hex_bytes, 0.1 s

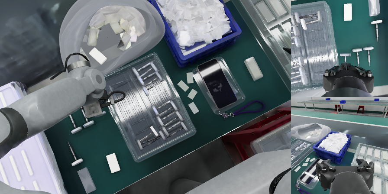R 428 928 371, -64 57 51, 62 0 78, 89. L -158 1089 201, 0 100 -1, -95 -1 -32, 5. Camera 1144, 0 98 20, 100 0 0

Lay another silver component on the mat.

80080080080080080000081581F80A80F8127D1FFF
